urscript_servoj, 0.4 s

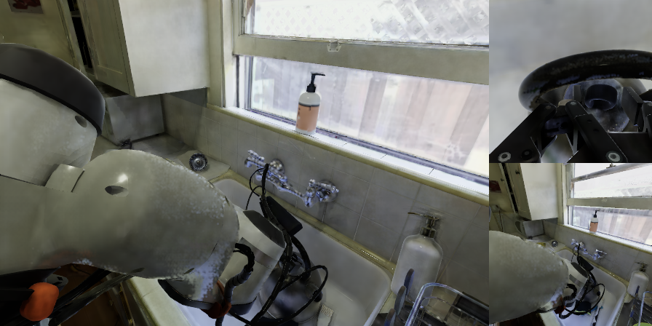R joints -76 66 47 -107 -155 160 -80, 618 -250 -15, 68 -17 -72, -22 -98 2, 46. Camera 172 -539 559, 58 67 -46, 76 -65 2
servoj([-1.3304, 1.1593, 0.8280, -1.8725, -2.7038, 2.7843, -1.4034])
rq_move(122)

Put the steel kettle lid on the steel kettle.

servoj([-1.4160, 1.1008, 0.8670, -2.0080, -2.7356, 2.7437, -1.3685])
rq_move(117)
